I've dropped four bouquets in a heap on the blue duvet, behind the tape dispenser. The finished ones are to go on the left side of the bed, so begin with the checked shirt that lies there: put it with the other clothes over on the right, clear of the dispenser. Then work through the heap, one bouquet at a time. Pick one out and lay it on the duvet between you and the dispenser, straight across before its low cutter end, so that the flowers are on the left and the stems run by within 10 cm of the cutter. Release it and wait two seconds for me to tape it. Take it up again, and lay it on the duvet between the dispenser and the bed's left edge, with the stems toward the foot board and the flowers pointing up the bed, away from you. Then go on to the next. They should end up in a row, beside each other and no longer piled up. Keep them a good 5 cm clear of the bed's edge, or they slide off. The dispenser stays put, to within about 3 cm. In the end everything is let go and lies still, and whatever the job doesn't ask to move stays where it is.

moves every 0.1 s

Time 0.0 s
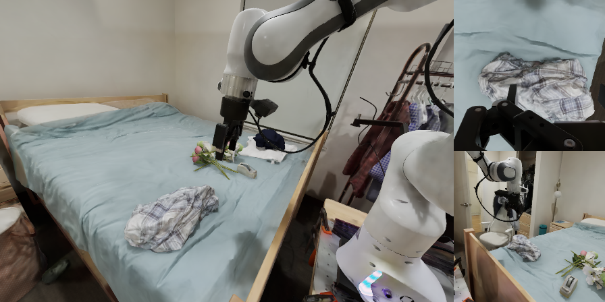C524 R501555368492600498459495409088e606445323

R492510507500489499500
R484519514500478499500
R471534526501462498500
R460544536501452498500
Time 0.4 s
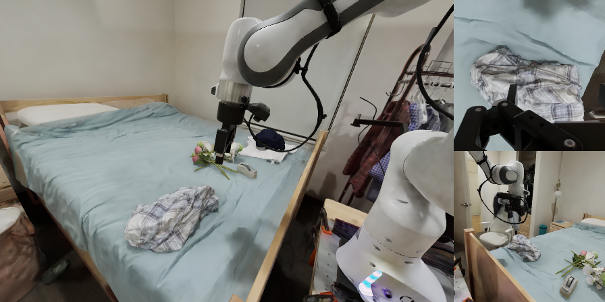C524 R498560370494600497482496402088e600445326

R453552543502445497500
R449556547503442497500
R447557548503440497500
R447556547504440498500
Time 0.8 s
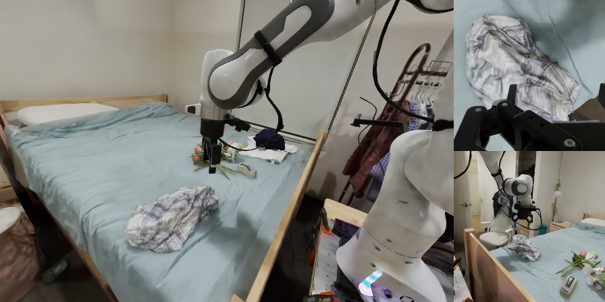C524 R487575381498600496540497408088e580450338

R450551545504444499500
R453546543503448500500
R461535536503458500500
R467526529502467501500
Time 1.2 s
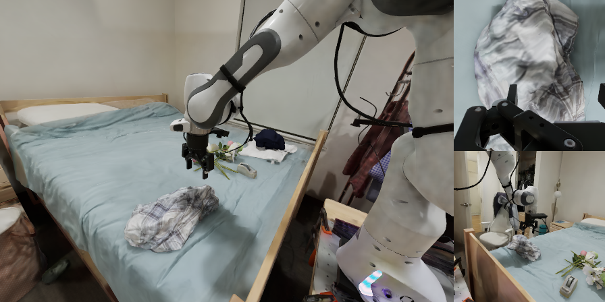C524 R476589391501600499579498438088e564458347

R476514520501479501500
R484505512501488501500
R489499508501493501500
R493496506501496501500
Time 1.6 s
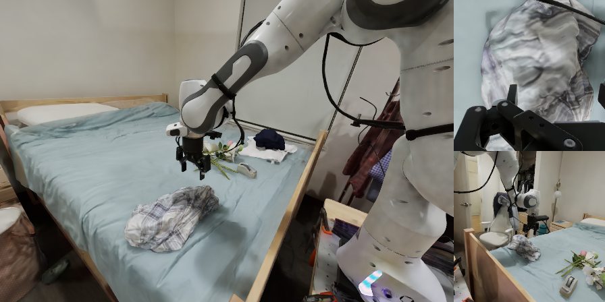C524 R473593394501600499585499448088e560462350

R494496505501497501500
R496497505
R497498504
R498499503
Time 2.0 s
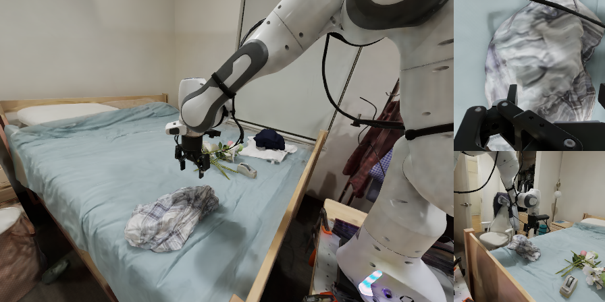C524 R471592395500600500587500450088e560462350

hold
hold
hold
hold
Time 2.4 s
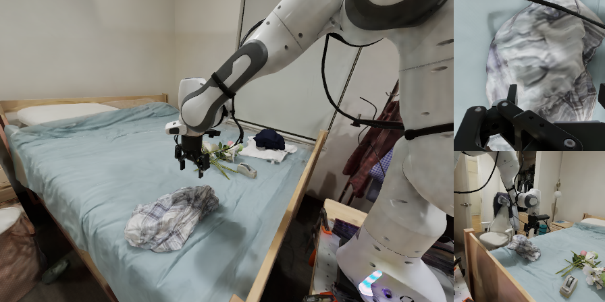C524 R471592395500600500587500451088e560462350

hold
hold
R500516499
R500532499
R500547499
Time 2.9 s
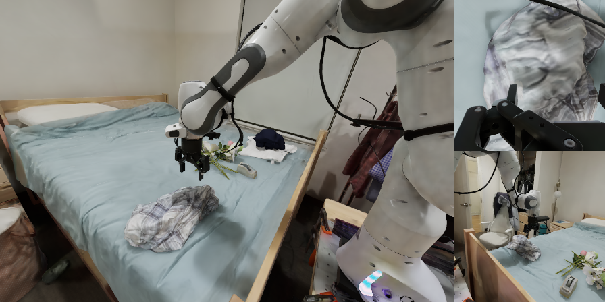C524 R471596395501600500587499451088e558464351

R499556499
R499551500
R499543501
R497533502
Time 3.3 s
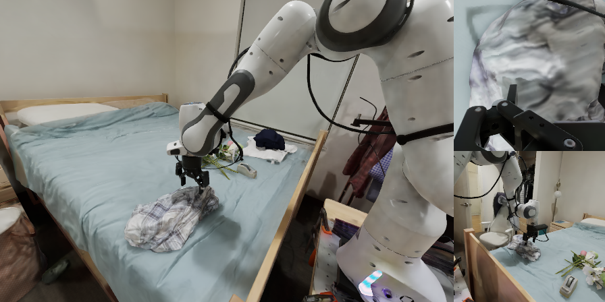C524 R472611394502600499587498451088e553470355

R497527503
R496525504
R496528503
R497527503
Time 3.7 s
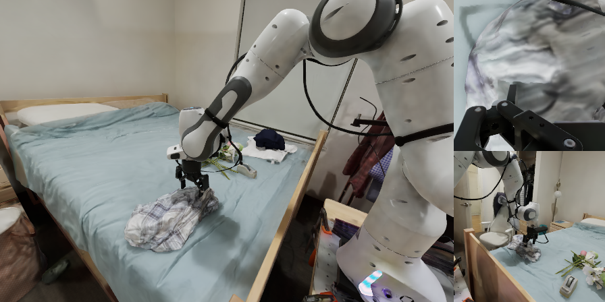C524 R472615395502600499588498452088e551473356

R497525502
R497524501501502501460
R497522501501502501460
R497521501501502501460
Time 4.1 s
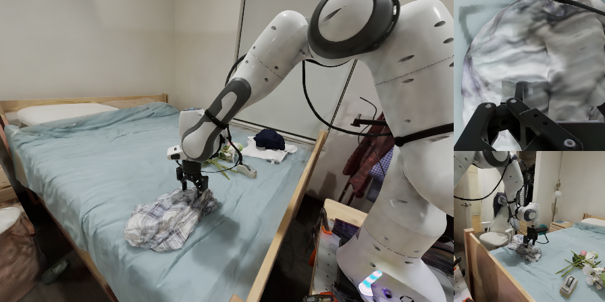C524 R472615395502600499587498452075e551473356

R498521500501502501460e491511504
R499525499500502501460
R499526498500502501460e489514505
R500527498500502501460
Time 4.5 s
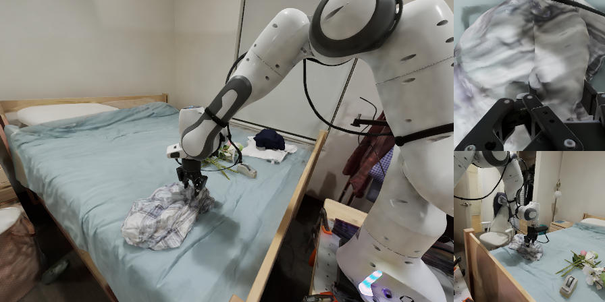C524 R471614395501600499588499452050e551472356

R500525498500502501460
R500525498500502501460
R500525498
R500525498
R500525498
R500525498
R500525498
R500525498
R500525498
R500525498
R500525498
R500525498
R500525498
R500525498
R500510498
R500495498
R500475498
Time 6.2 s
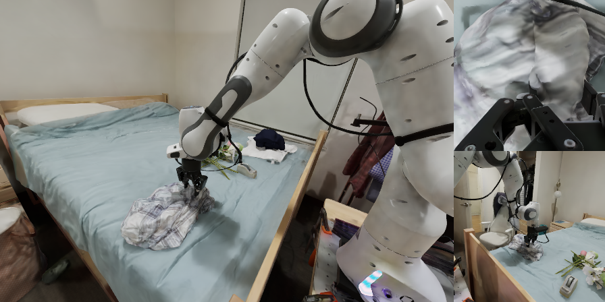C524 R471613395501600500588499452050e552472356

R500455498
R501437497
R502423497
R504420496
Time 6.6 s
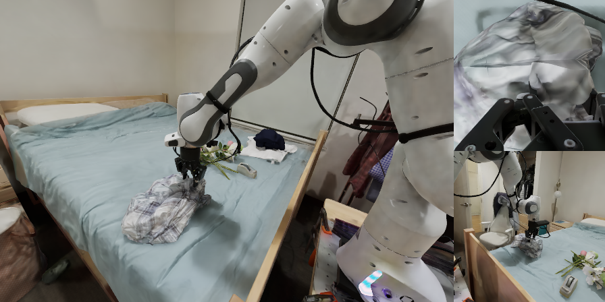C524 R470603396501600500588499452049e555468354

R506422495
R507436494
R507449493
R506468493
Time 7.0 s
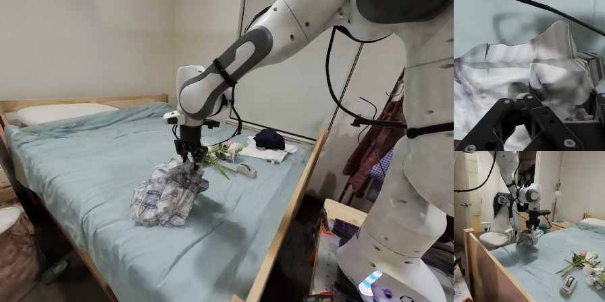C524 R470582397501600501588500452049e563460349

R505481493498502501490
R504490493498502501490
R504493493498502500490
R504493493498502500490
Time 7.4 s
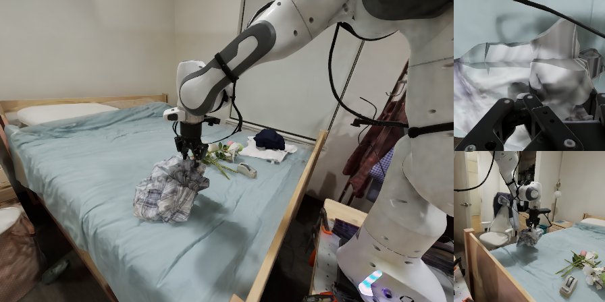C524 R470580397501600501588500452049e564459348

R504493493498502501490
R504493494
R504493496
R504495497
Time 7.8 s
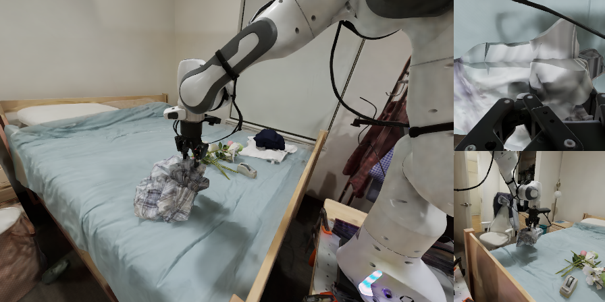C524 R471579395500600500587500450049e565458348

R503497498
R502499499
hold
hold
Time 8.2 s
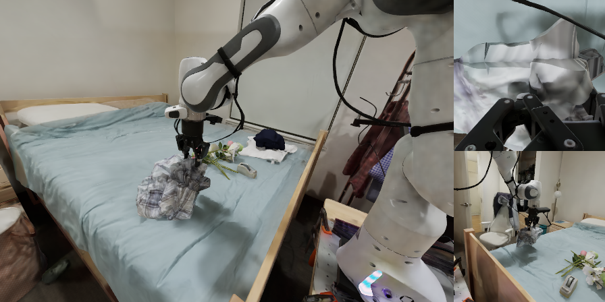C524 R471578395500600500587500450049e566458347

R499502501
R499501501
R499501501
R499501501
R498501501
R498501501
R498501501
R498501501
R498501501
R498501501
R498501501
R498501501
R500483502
R501466504500501500490
R511441511500504500490
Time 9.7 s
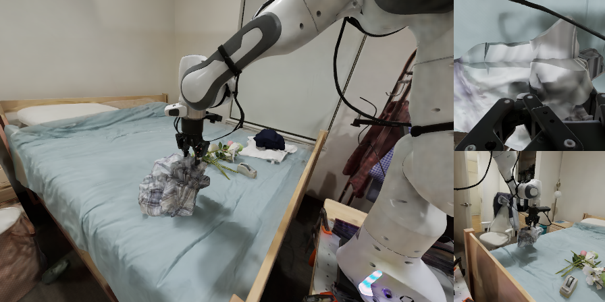C524 R471575396500600500586500450049e568457347

R522420516500507499490
R539416527500512499490
R551419535499516499490
R563436542499521499490
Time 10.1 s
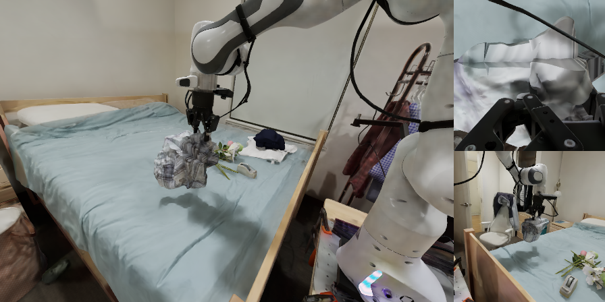C524 R480553405499600500581501441049e577452343

R569452547499524499490
R572468549499525499490
R574479549499526499490
R575486548499527499490
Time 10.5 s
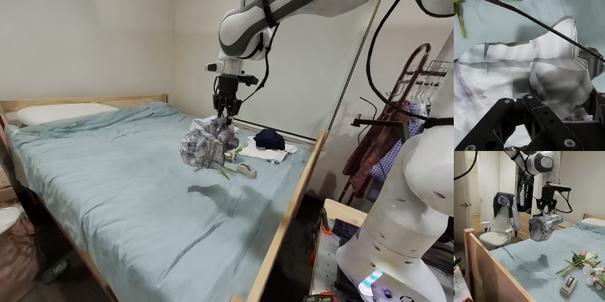C524 R501542423499600501565501424049e587449342

R575488548499527499490
R573489548499527499490
R572489549499526499490
R570490551499525499490
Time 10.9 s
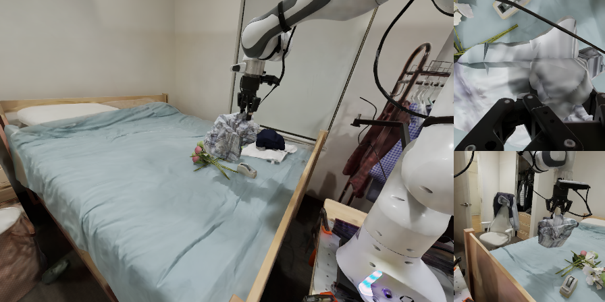C524 R521540439499600501546501411049e591448343

R568491553498524499490
R566492557498524499490
R563494561498523499490
R561498565498522499490
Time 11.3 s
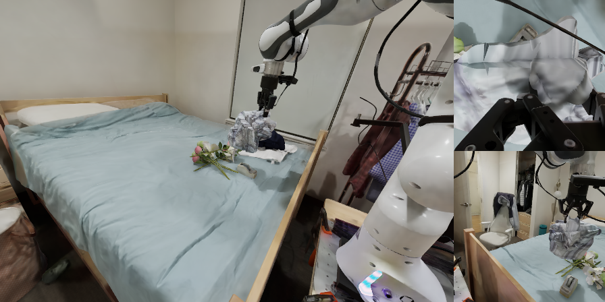C524 R546538458499600501523501403049e593449349

R559501568498521498490
R558503570498520498490
R557504572498519498490
R556505574498517498490
